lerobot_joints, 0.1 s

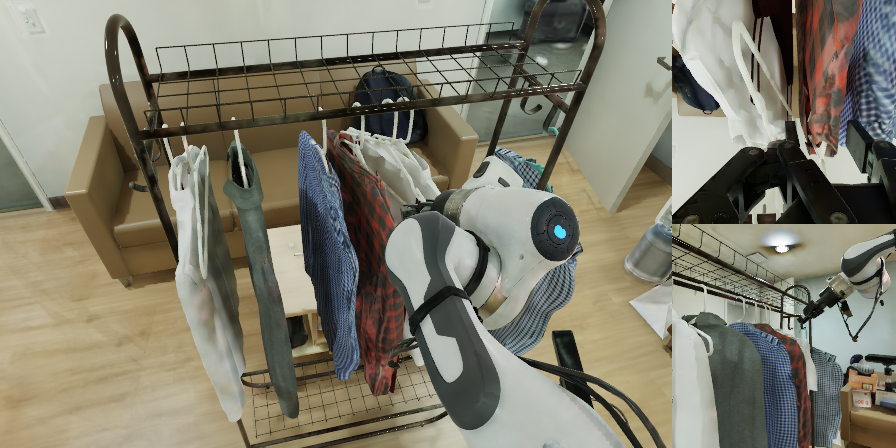R joints -14 -15 0 -116 32 150 -38, 647 -125 897, 81 7 -59, -9 100 0, 41. Camera 98 157 1426, 71 -16 -69, -22 -98 0
{"j1.pos": -14.0, "j2.pos": -14.5, "j3.pos": 0.4, "j4.pos": -115.8, "j5.pos": 32.2, "j6.pos": 150.4, "j7.pos": -38.4, "grip.pos": 47}

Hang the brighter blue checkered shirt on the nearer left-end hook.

{"j1.pos": -13.7, "j2.pos": -14.7, "j3.pos": 3.3, "j4.pos": -116.1, "j5.pos": 29.5, "j6.pos": 151.8, "j7.pos": -34.0, "grip.pos": 47}
